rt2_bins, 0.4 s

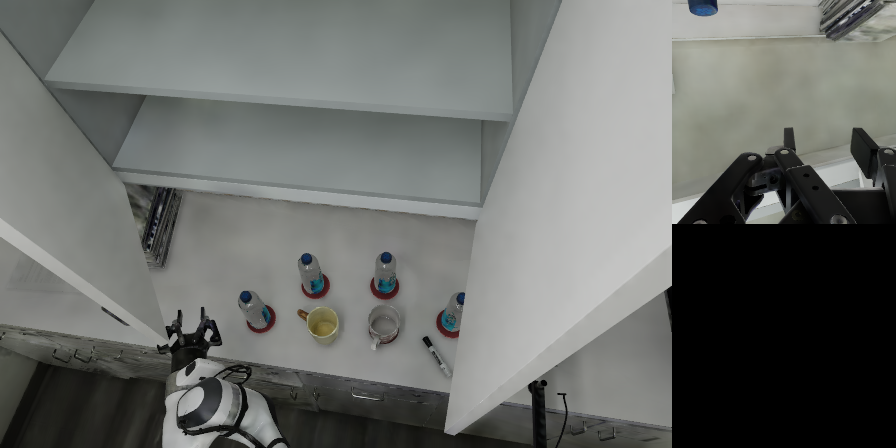R 496 429 363, 93 24 -27, -21 97 14, 49. Camera 148 -2 1408, 49 8 -87, 4 -100 -7

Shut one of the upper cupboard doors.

0 123 177 181 125 111 95 255
